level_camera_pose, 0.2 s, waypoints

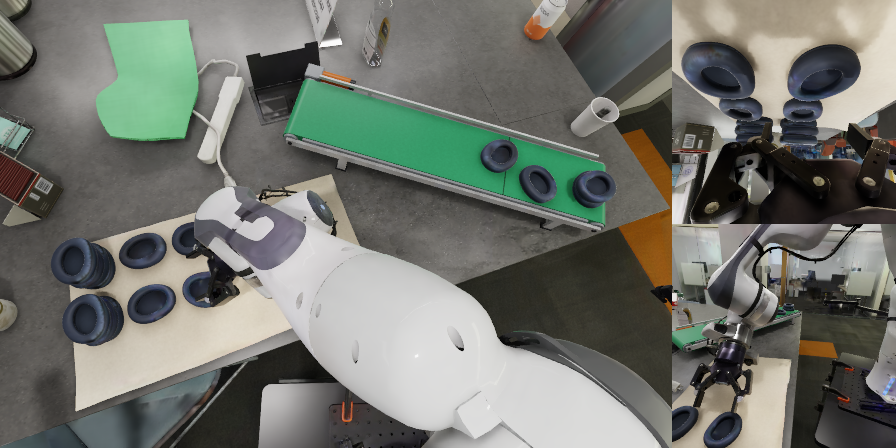R -227 740 120, -73 64 -24, 32 1 -95, 88. Camera 818, 9 94 32, 100 -9 0
R443685280427564476532501405088

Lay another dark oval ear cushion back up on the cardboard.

R449672280444580480533500406088
